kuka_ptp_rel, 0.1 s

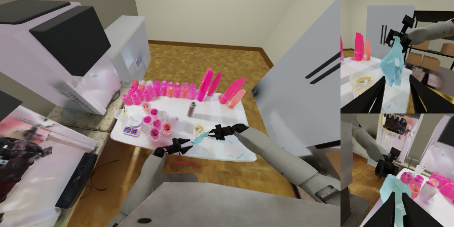R joints -5 -54 35 93 -39 38 71, 387 -173 291, -17 98 -7, 94 19 30, 10. L joints -19 12 -21 -95 18 -13 56, 345 -68 237, 27 -95 16, -95 -24 18, 44. Torso joints -160. Base. Head 0 58. Camera 158 61 916, 53 1 -85, 1 -100 0

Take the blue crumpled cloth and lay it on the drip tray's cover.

R: GRIP(5.5)
L: PTP_REL {A1 0.46, A2 -0.51, A3 -0.36, A4 0.20, A5 -0.52, A6 0.27, A7 -0.57}
L: GRIP(44.5)
